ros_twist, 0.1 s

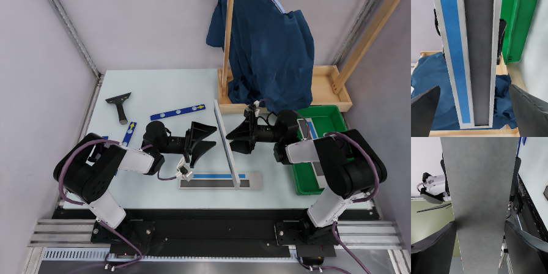R 257 -50 189, 8 100 -1, -2 -1 -100, 63. L 267 4 186, -8 -100 0, -2 0 -100, 87. Camera -126 11 858, 51 2 -86, 1 -100 -2

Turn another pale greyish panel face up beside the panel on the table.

right_twist: {linear: {x: 0.000, y: 0.000, z: 0.000}, angular: {x: 0.00, y: 0.00, z: 0.00}}
right_gripper: {position: 0.022}
left_twist: {linear: {x: 0.014, y: -0.025, z: -0.006}, angular: {x: 0.01, y: 0.03, z: -0.01}}
left_gripper: {position: 0.088}
